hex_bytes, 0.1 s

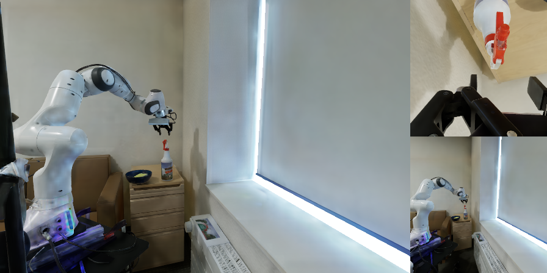R -294 171 1487, 6 86 50, -99 0 11, 64. Camera 528, 0 12 99, 100 -2 0

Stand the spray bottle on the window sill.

8078038567FA7F6800477
